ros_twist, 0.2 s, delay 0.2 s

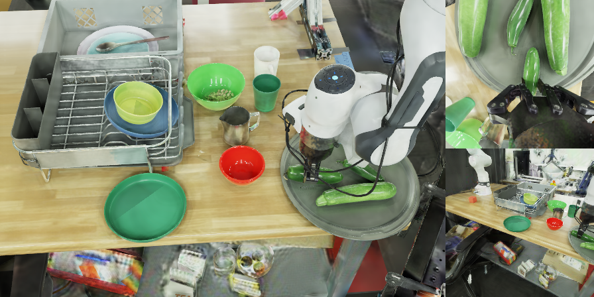R 459 -29 28, 5 -14 -99, -37 92 -14, 36. Camera 285 673 941, 33 -56 -76, -86 -51 0

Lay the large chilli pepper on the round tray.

twist: {linear: {x: 0.005, y: -0.001, z: -0.003}, angular: {x: 0.00, y: 0.00, z: 0.00}}
gripper: {position: 0.005}
